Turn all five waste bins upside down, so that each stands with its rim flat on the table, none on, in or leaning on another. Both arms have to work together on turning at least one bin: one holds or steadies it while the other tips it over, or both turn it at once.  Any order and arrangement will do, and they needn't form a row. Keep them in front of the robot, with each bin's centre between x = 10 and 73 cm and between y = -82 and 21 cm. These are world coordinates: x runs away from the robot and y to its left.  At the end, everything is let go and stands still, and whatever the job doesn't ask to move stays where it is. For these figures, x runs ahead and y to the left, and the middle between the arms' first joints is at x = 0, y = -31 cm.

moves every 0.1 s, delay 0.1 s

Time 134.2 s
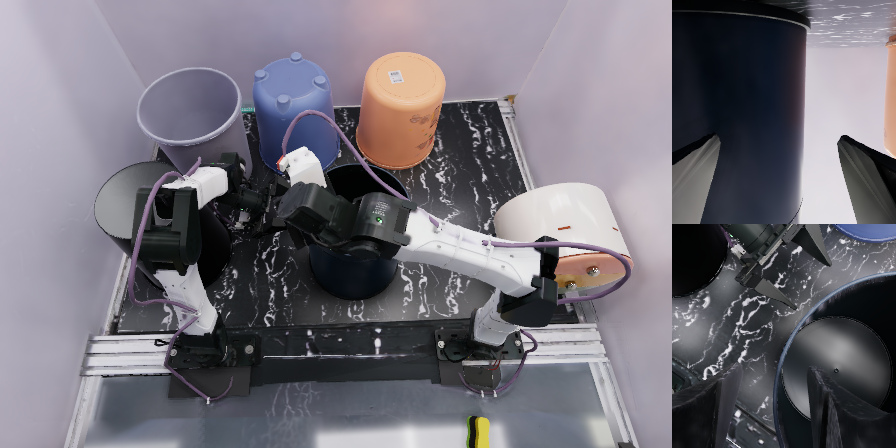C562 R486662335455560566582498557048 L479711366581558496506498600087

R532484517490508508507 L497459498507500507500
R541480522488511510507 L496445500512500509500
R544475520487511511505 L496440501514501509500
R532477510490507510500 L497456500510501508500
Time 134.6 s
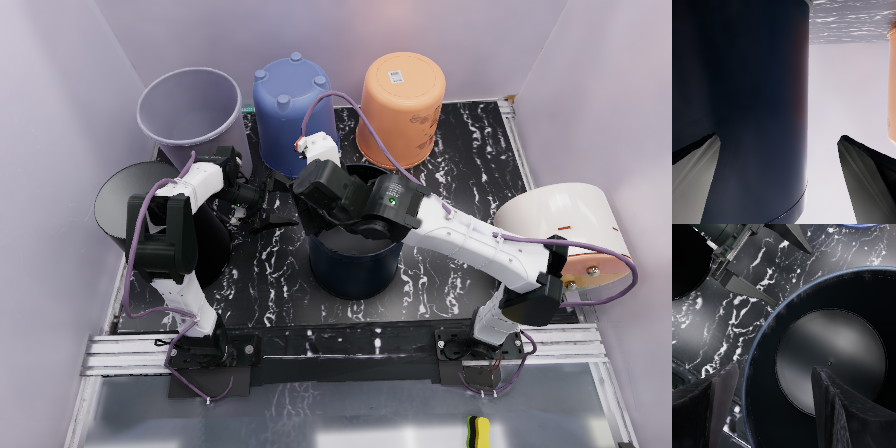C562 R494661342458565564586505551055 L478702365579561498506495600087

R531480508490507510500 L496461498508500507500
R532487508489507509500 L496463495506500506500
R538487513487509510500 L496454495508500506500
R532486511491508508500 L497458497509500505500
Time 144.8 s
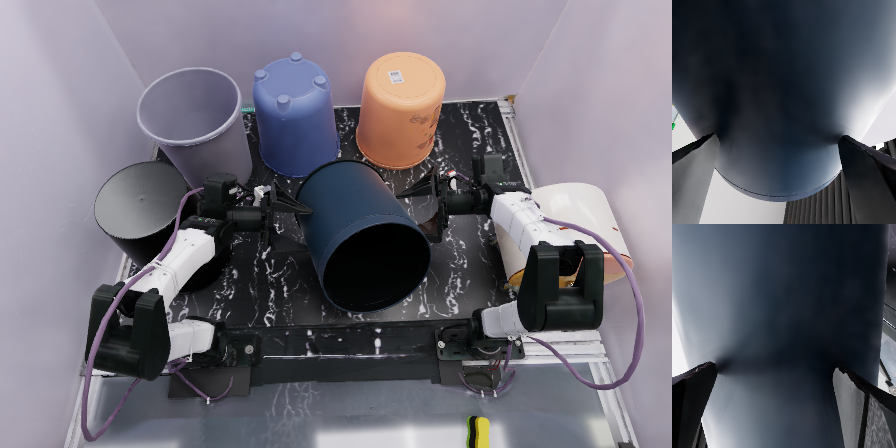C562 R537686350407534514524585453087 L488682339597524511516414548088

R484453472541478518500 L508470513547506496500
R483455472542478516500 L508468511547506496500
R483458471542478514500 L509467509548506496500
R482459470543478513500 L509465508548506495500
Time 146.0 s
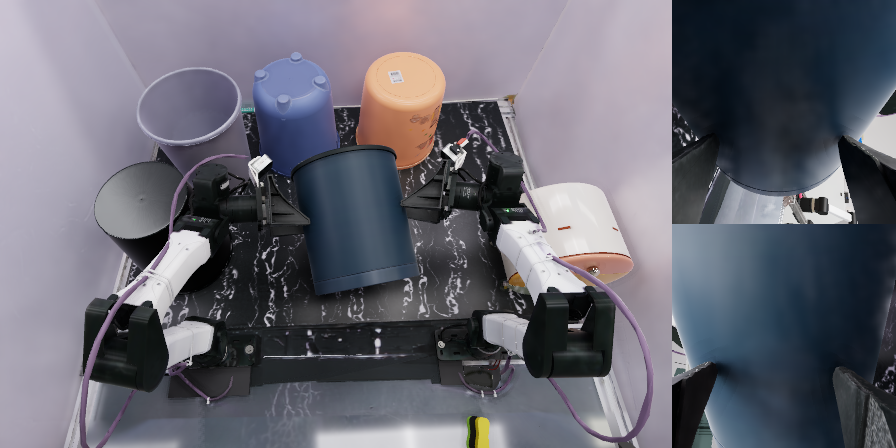C562 R536675349403512523519592534087 L487677341597516516520407469088

R481482474547481500500 L509468499552508494500
R481485475547481499500 L509470497552510494500
R482488476546482499500 L509473494552511495500
R483489478546483499500 L510475492551512496500
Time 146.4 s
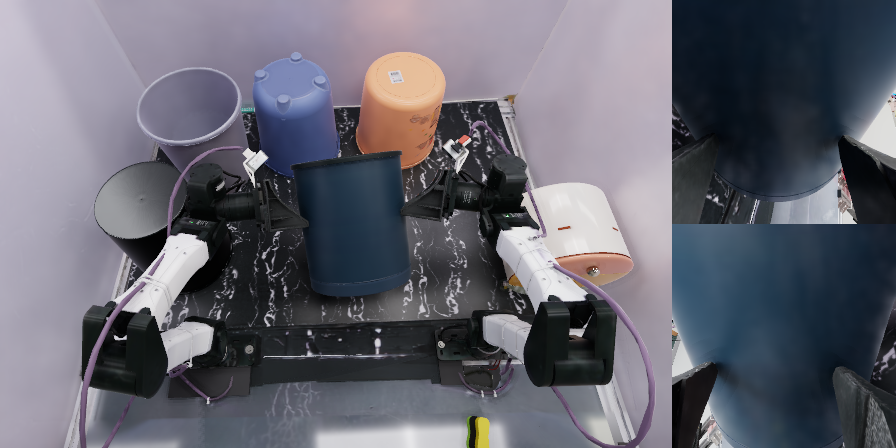C562 R536673347402507520518577561087 L486675343597512519521421442088

R483489479546483498500 L510478488551513496500
R484489479547484498500 L511481485550514497500
R485490480547485498500 L511483484549514497500
R486492479547485498500 L511486482548515498500
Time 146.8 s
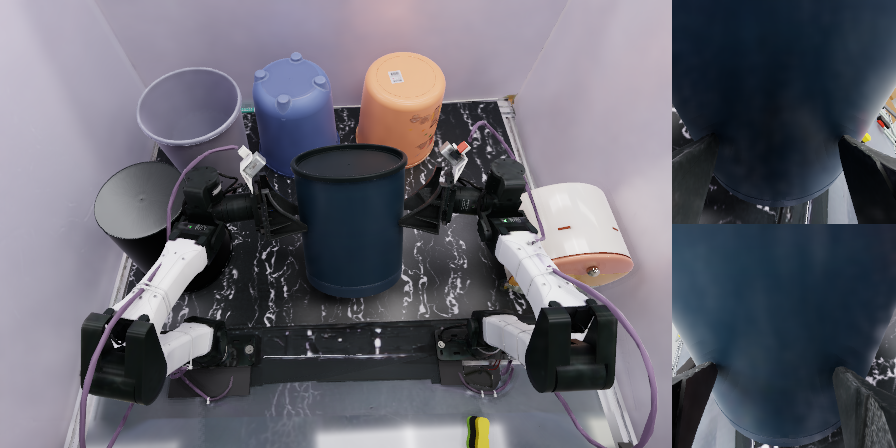C562 R535675346402506516517556581087 L485675344597509521522444421088

R487494480546486499500 L512489481547515499500
R487494481547487499500 L512493480547515499500
R488494481548487500500 L512496479546514499500
R488499484548488500500 L512504482546514498500
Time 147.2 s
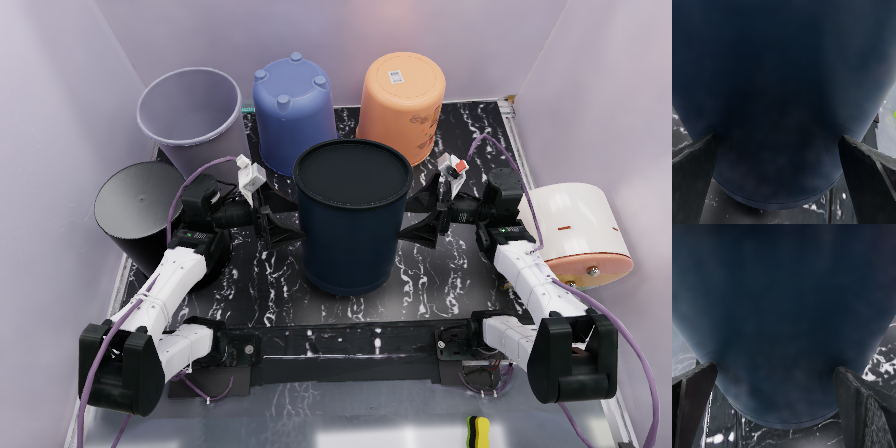C562 R534680344401506514516533593087 L485677343598507520522471407088

R488504487550488501500 L512511484545513497500
R488505491541489502500 L512515488534512497500
R489502495533490502500 L511515491523511497500
R489496499526491502500 L510510493515509497500
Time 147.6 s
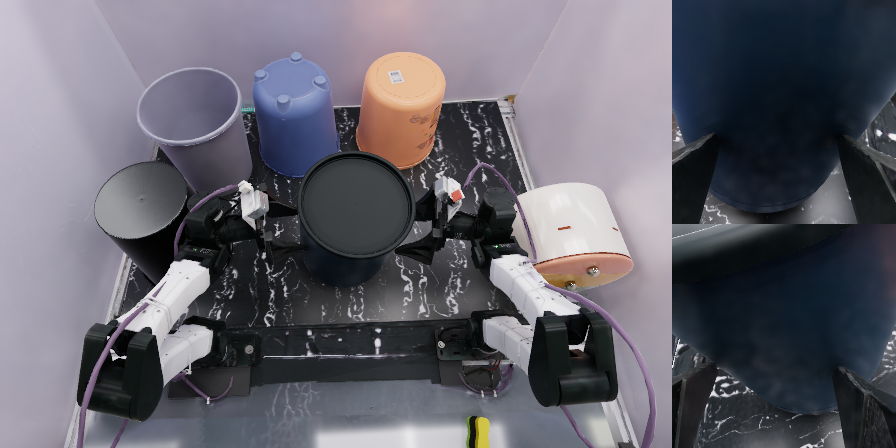C562 R535690341401505514515514598087 L485685341598505519519497402087

R490491499523491502500 L510508493511509496500
R490487498522492502500 L509504492510508496500
R491487498520492502500 L508503492508507497500
R492488497518492502500 L506502491506507498500
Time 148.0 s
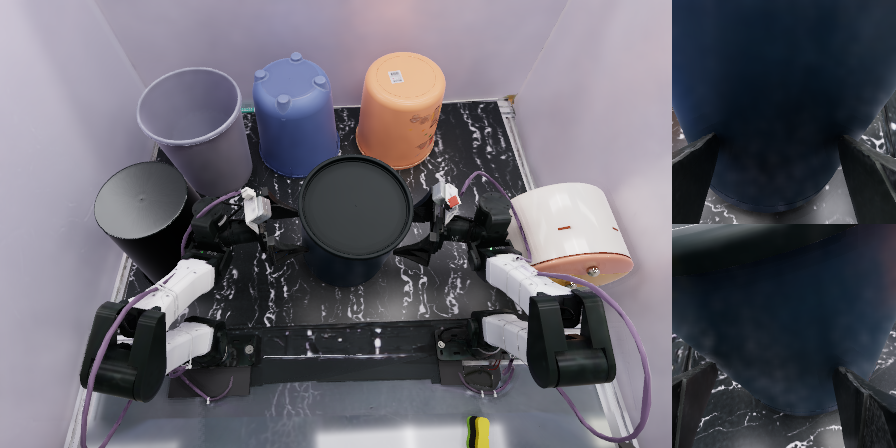C562 R535694343401505515516511598087 L485690343598504519519500402087

R493490497516492502500 L505501491505507498500
R494491497514493502500 L504503492505506498500
R495492496513494501500 L504505493504505498500
R496493496511494501500 L503505493504505498500
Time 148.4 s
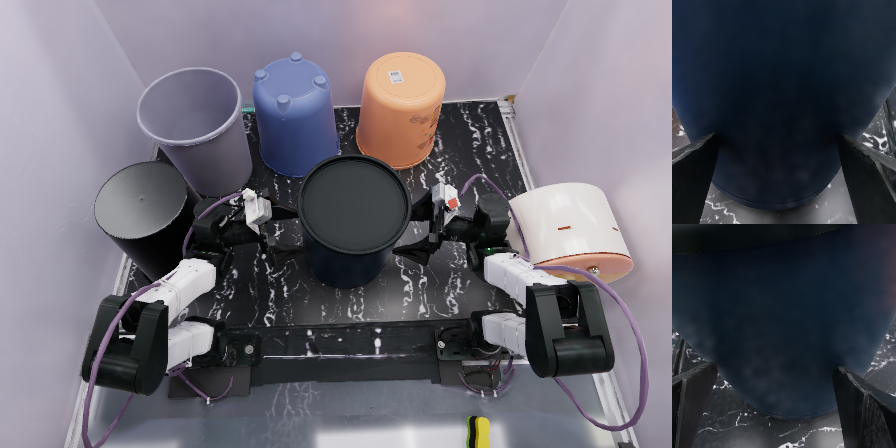C562 R535695344401504515516507599087 L485692343598504520520499402087

R496493497510495501500 L502502494504505498500
R496492497510495501500 L503498495505505498500
R496492497510495501500 L503495494506505498500
R496491497510496501500 L503495494506505498500
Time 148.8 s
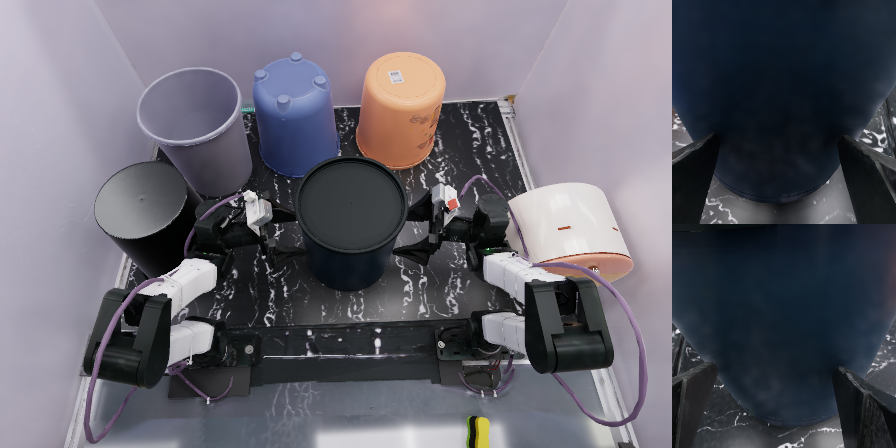C562 R534696344401504514515507599086 L485694343598505519520497402087

R496491497510496501500 L503495494506505498500
R496491497510496501500 L503495494506505498500
R496491497509496501500 L503494494506504498500
R497491497509496501500 L503494495506504498500
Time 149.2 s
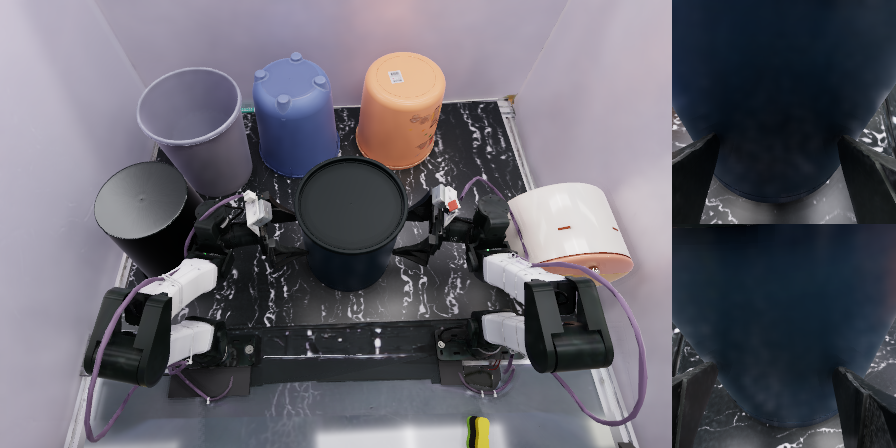C562 R534696344401503515515506599086 L485694343598504519519497402087

R497491498508496501500 L503494495506504498500
R496491498508496501500 L504493495506504498500
R497491498508496501500 L503493495506504498500
R497491498507496501500 L504493495505504498500
